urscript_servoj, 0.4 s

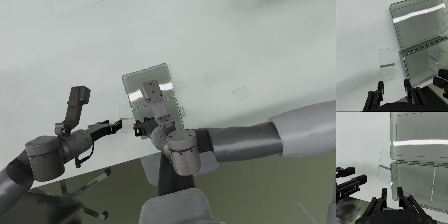R joints 53 36 -96 -120 134 -3 -57, 251 34 126, 15 42 -89, -1 -90 -43, 19. L joints -64 58 96 -115 -139 36 48, 271 128 112, -4 -30 -95, -19 -93 30, 40. Camera 381 -93 762, -19 7 -98, -29 -96 -1
servoj([0.9281, 0.6357, -1.6672, -2.0979, 2.3427, -0.0447, -0.9897]) # right
rq_move(188) # right
servoj([-1.1126, 1.0146, 1.6740, -2.0136, -2.4305, 0.6213, 0.8383]) # left
rq_move(113) # left

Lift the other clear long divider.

rq_move(187) # right
servoj([-1.1109, 0.9410, 1.6977, -1.9941, -2.4294, 0.5794, 0.9529]) # left
rq_move(34) # left
